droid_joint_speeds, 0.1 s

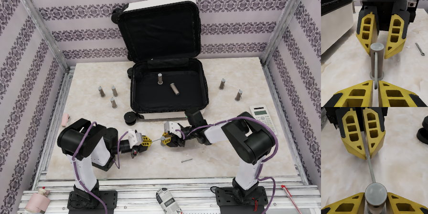R joints 31 102 37 23 -50 -36, 242 -1 53, -1 89 -45, 100 1 1, 20. L joints -20 109 11 78 51 17, 227 68 55, 24 -94 -23, -97 -24 -2, 3. Camera -174 -15 977, 54 3 -84, -2 -100 -4

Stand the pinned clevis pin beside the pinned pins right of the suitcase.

[0.00, 0.00, 0.00, 0.00, 0.00, 0.00, 1.00, 0.10, -0.55, 0.58, -2.02, 0.26, 0.79, 1.00]
